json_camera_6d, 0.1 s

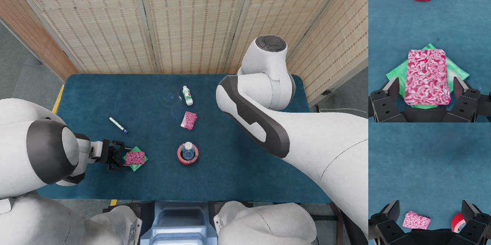R 205 -61 719, 1 38 93, 1 93 -38, 82. L -271 170 878, 72 24 65, 3 93 -38, 70. Camera 903, -2 -37 -93
{"right": {"position": [0.205, -0.061, 0.719], "rotation": [1.000, -0.014, -0.010, 0.010, 0.926, -0.378], "gripper": 0.082}, "left": {"position": [-0.271, 0.170, 0.878], "rotation": [0.691, -0.290, -0.662, 0.027, 0.925, -0.378], "gripper": 0.070}}

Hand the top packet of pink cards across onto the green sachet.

{"right": {"position": [0.207, -0.055, 0.719], "rotation": [1.000, -0.031, -0.006, 0.026, 0.926, -0.377], "gripper": 0.083}, "left": {"position": [-0.271, 0.172, 0.880], "rotation": [0.692, -0.288, -0.662, 0.025, 0.926, -0.377], "gripper": 0.080}}
